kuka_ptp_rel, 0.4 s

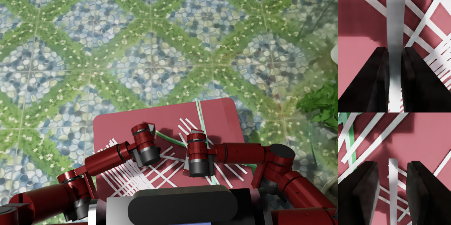R joints 144 -106 10 79 52 -101 15, 274 -73 113, 0 0 -100, -96 27 0, 23. L joints -108 -109 160 -81 -11 105 32, 321 95 81, 0 0 -100, -97 26 0, 9. Camera 13 19 1246, 38 -2 -93, -6 -100 -1

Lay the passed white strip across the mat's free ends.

R: PTP_REL {A1 0.03, A2 0.02, A3 0.01, A4 0.06, A5 0.04, A6 -0.04, A7 -0.02}
R: GRIP(21.9)
L: PTP_REL {A1 1.34, A2 0.52, A3 -1.01, A4 -1.56, A5 1.31, A6 0.34, A7 -1.46}
L: GRIP(0.0)
